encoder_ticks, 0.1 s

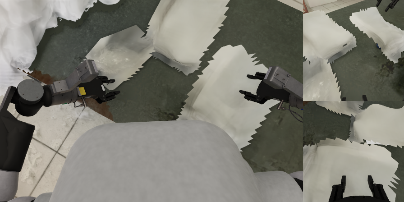R joints -50 40 40 -122 10 14 64, 276 -302 168, 45 53 -72, 84 -53 13, 46. L joints 16 44 6 -116 -6 24 -59, 314 122 131, 22 -72 -65, -95 -30 0, 35. Camera 96 14 905, 20 -2 -98, -8 -100 0
1478,2503,2500,660,2157,2207,2771,46,2234,2545,2114,725,1984,2317,1373,35

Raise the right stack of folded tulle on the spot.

1503,2606,2415,655,2159,2204,2740,38,2153,2507,2246,749,2029,2311,1374,27
